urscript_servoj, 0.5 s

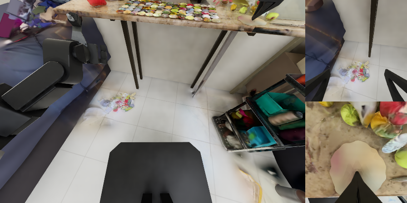R joints -114 44 116 -66 -109 -30 72, 704 -393 18, 28 -7 -96, -21 -98 1, 0. L joints 41 -47 -46 118 30 48 -69, 611 280 -84, 84 11 -53, 4 -99 -14, 99. Torso joints 236. Base. Camera 221 23 157, 51 -1 -86, -1 -100 1
servoj([-1.9839, 0.7611, 2.0283, -1.1459, -1.9086, -0.5208, 1.2554]) # right
rq_move(255) # right
servoj([0.7232, -0.8248, -0.8069, 2.0519, 0.5179, 0.8395, -1.2102]) # left
rq_move(2) # left
set_torso([0.236])
set_base([0.000, 0.000, 0.0000])

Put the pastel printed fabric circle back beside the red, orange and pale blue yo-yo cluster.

servoj([-1.9782, 0.7658, 2.0262, -1.1545, -1.9135, -0.5266, 1.2442]) # right
set_base([0.000, 0.000, 0.0007])
